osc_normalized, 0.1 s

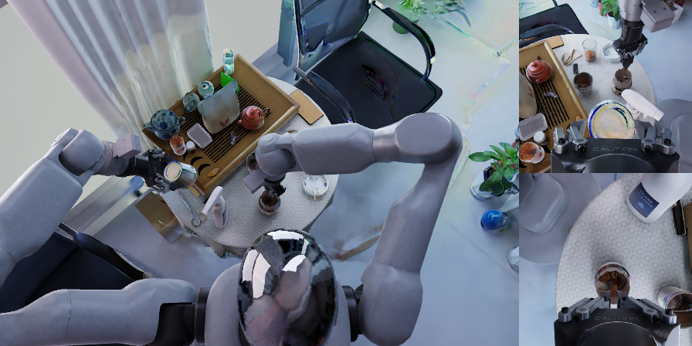R 359 -13 146, -1 1 -100, 80 60 0, 9. L 354 235 332, 14 -56 -82, -97 -24 0, 70. Camera -10 46 1311, 35 -2 -94, -1 -100 2

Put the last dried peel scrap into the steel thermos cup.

[-0.001, 0.001, -0.003, 0.000, 0.000, 0.000, 1.00, 0.000, 0.000, 0.000, 0.000, 0.000, 0.000, 0.01]
